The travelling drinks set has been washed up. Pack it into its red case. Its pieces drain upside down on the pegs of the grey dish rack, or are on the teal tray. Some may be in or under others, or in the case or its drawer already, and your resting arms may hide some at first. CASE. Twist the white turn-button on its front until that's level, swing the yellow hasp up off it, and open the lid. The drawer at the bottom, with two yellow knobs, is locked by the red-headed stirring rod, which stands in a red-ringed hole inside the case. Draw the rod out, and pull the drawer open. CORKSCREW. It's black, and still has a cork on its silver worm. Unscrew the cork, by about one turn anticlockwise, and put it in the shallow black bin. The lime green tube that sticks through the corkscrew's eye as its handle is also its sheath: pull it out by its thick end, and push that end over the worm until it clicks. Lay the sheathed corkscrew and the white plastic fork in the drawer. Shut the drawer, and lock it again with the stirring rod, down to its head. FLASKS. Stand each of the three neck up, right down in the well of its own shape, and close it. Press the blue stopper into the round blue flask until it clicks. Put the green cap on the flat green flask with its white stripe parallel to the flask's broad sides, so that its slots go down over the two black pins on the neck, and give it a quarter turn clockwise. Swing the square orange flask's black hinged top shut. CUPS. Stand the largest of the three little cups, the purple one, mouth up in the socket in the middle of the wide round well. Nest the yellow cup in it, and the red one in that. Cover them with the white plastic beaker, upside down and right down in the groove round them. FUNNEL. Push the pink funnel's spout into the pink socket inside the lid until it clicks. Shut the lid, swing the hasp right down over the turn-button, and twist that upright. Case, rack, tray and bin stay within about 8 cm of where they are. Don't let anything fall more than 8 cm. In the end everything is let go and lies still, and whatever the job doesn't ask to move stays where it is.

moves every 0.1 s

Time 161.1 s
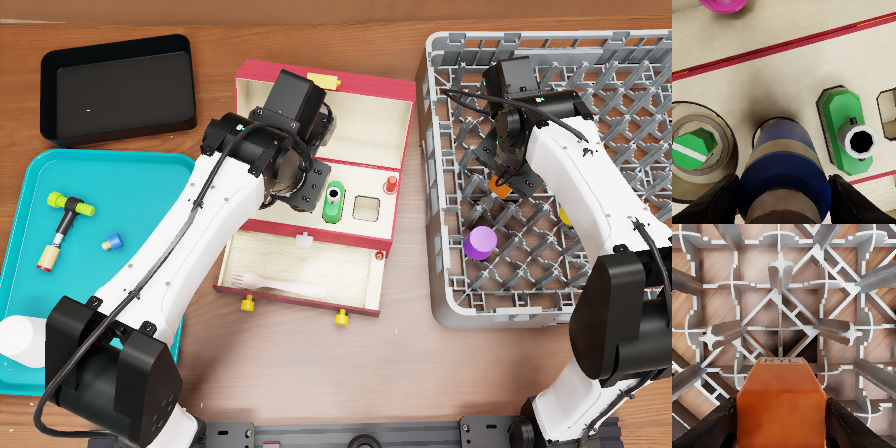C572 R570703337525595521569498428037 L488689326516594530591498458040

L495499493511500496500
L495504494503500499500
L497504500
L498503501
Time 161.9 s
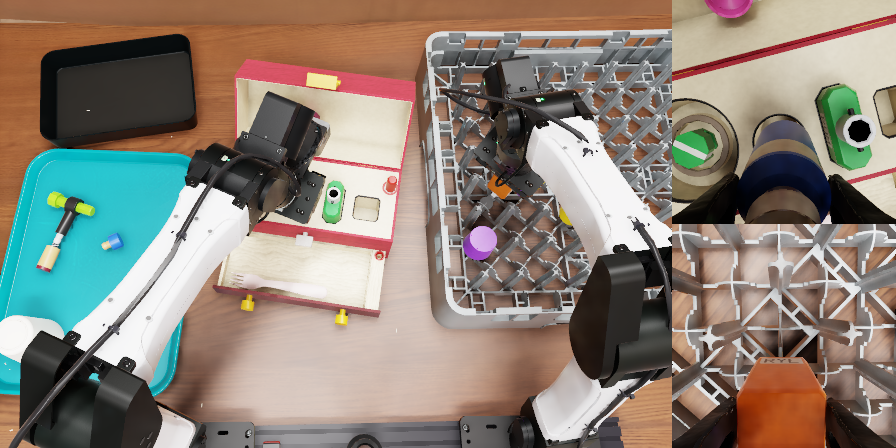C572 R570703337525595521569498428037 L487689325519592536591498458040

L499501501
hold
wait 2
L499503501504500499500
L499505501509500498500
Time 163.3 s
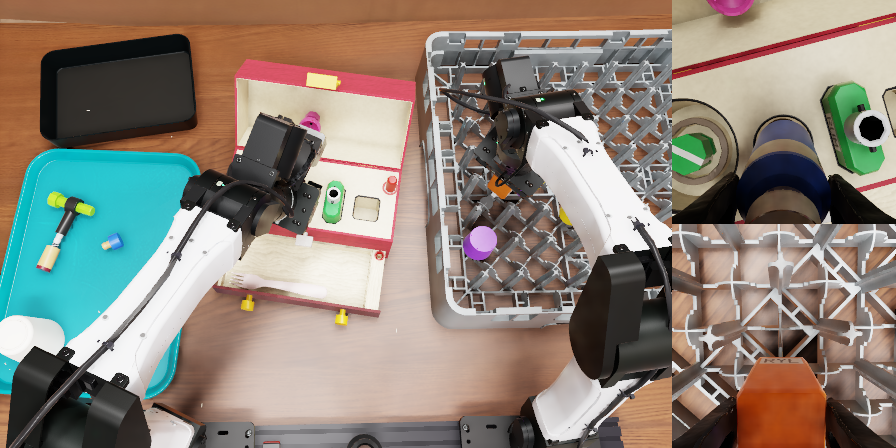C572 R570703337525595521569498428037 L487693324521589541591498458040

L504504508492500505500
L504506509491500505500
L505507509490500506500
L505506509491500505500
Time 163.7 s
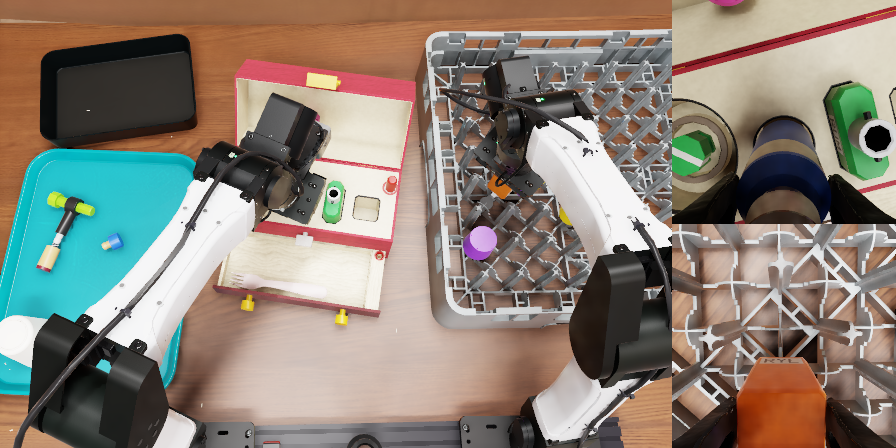C572 R570703337525595521569498428037 L487694326516593532591499458040

L505507509492500505500
L505508509493500504500
L504507508494500504500
L504507507496500503500
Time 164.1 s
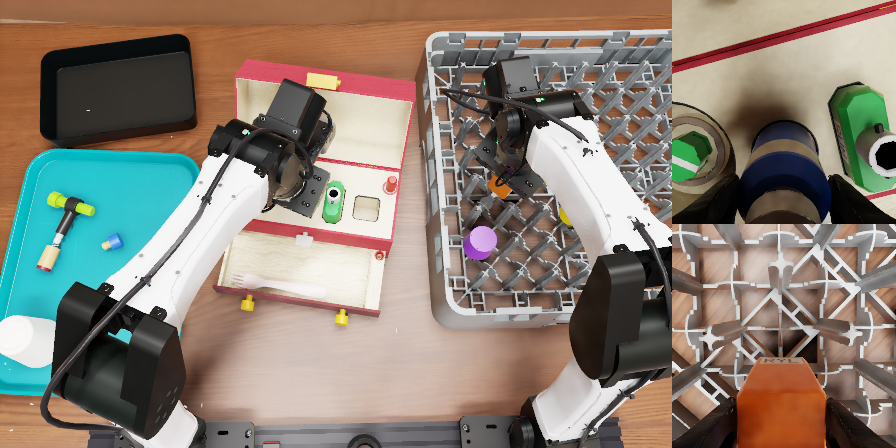C572 R570703337525595521569498428037 L488696327513596524591499458040

L504507507497500502500
L504507506
L504508505
L503508504499500502500
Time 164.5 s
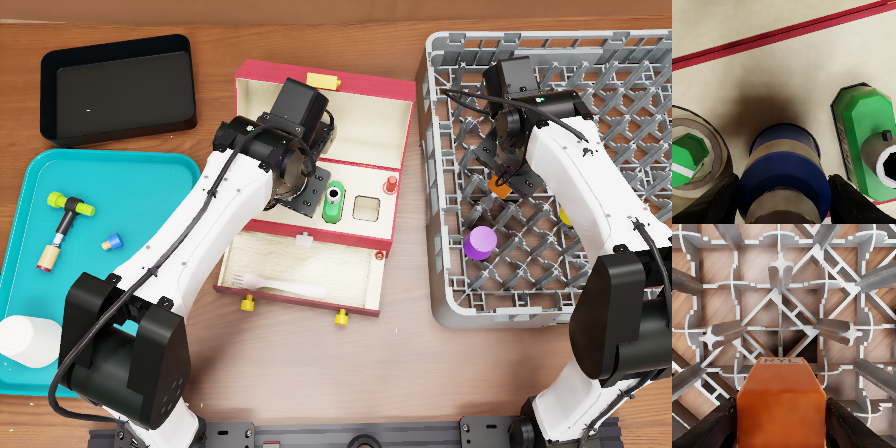C572 R570703337525595521569498428037 L488698327512597522591498458040

L502510503
L502513502498500502500
L501515500497500502500
L501517500497500503500
L501520500497500503500
L501521500497500503500
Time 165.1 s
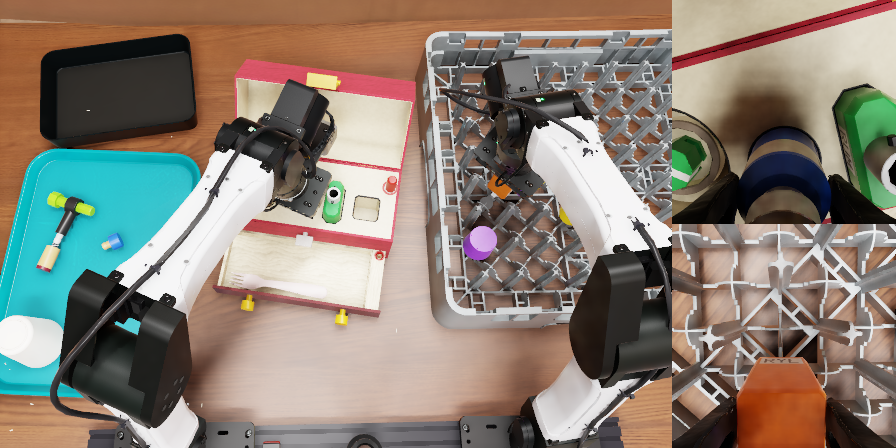C572 R570703337525595521569498428037 L488699327512597522591498458040

L501520499497500503500
L501520499498500502500
L500520499498500502500
L500519499498500503500
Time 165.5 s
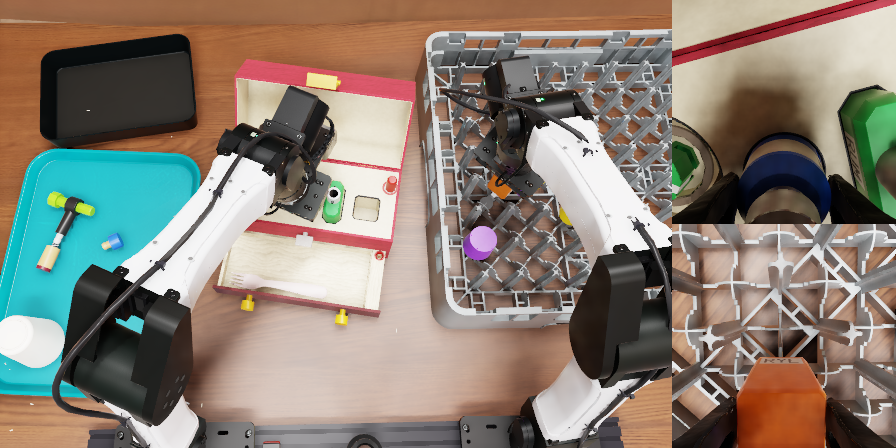C572 R570703337525595521569498428037 L488703327512597522591498458040

L501514500499500502500
L501510500500500501500
L501509500
L501507500
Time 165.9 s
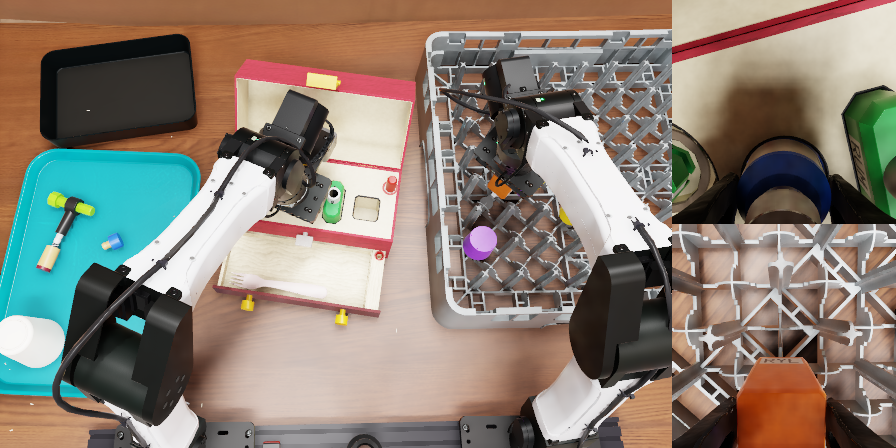C572 R570703337525595521569498428037 L488704327512597523591498458040

L501505500
L501505500
L501505500
L501505500
L501505500
L501505500
L500505501
L499504501
L499504501
L499503501
L499503501
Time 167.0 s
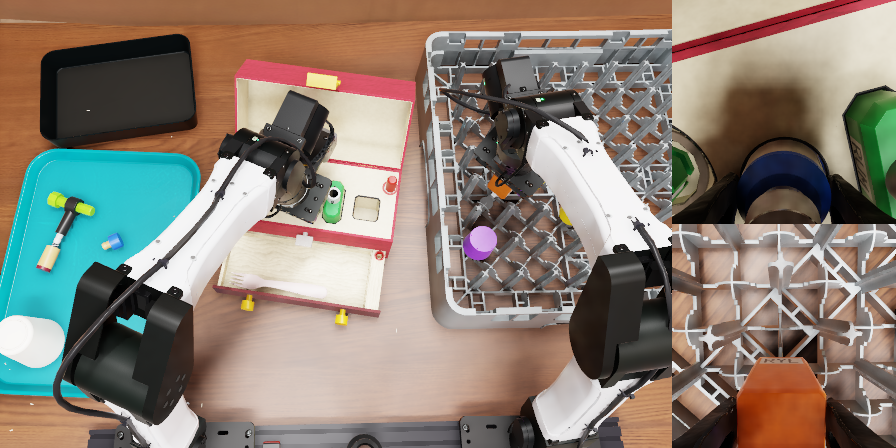C572 R570703337525595521569498428037 L488704327512597522591498458040

R500486504501500500500 L499503501500499501514
R499472508503500501500 L499503501500499501513
R499456509504499501500 L499502499499500501508
R500441509506499500500 L500503497
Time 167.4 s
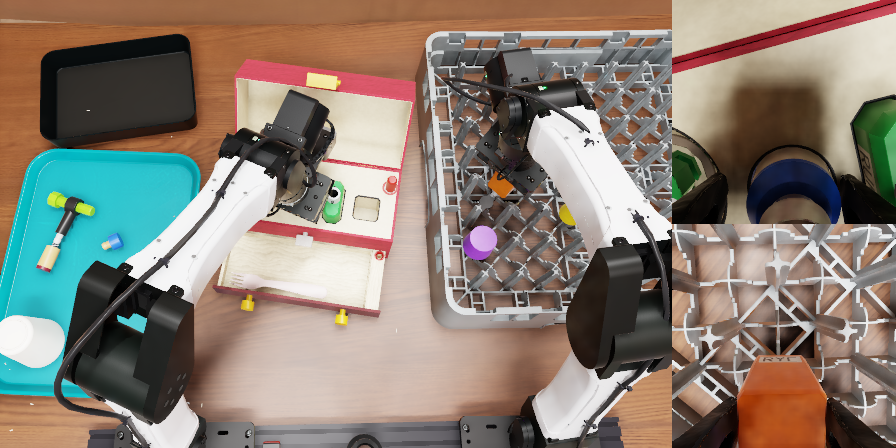C572 R570699337524596517568496427037 L488705328511596524591500458052

R500428509508498500500 L501478497501500499500
R500426507508498499500 L501454498503500497500
R492433502515502510500 L502442499505500497500
R483443496521505520500 L504433504509500495500
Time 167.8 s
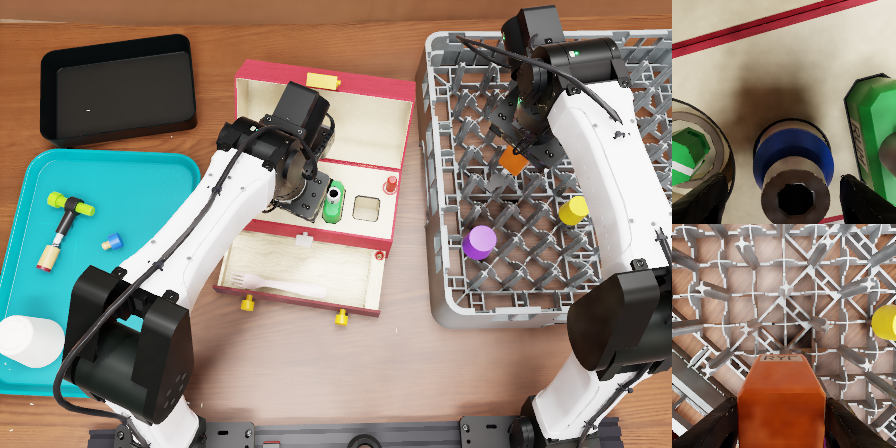C572 R568682339520595523568503427037 L487699326509597520591500458052

R470459490526505534500 L510439507511493483509
R462466485529505543500 L516445512513486471509
R456470482528501549500 L526438514513481456505
R450471481526495551500 L527432508510480447500
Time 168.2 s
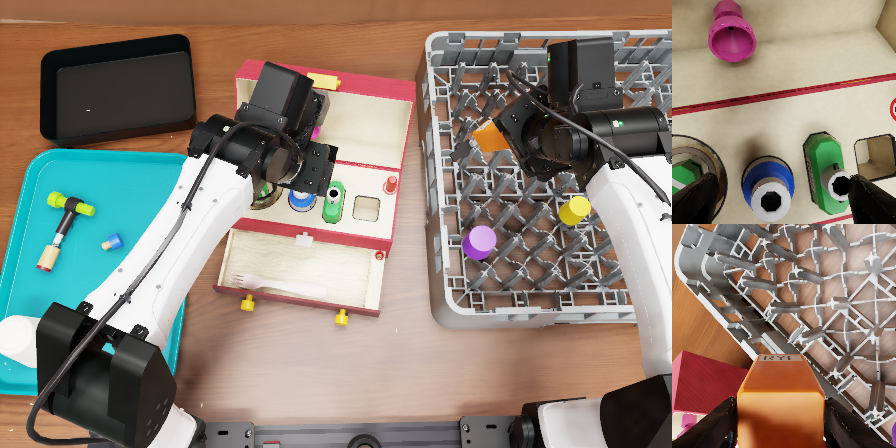C572 R559673339488582555554552434037 L492684334531587539593481469061

R447465476525488552500 L530433499503484441500
R446458470525482551500 L532437492497489437500
R446453456525473547500 L528449480487496436500
R446452444524466544500 L524458469480503436500
